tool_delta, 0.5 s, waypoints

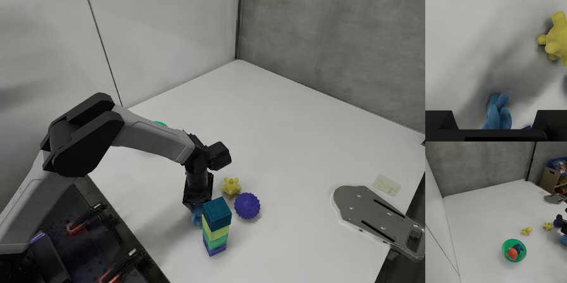R -44 649 378, 0 99 15, 100 1 -8, 29. Camera 721, 0 69 73, 100 0 0

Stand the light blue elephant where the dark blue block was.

R557485438499500499471
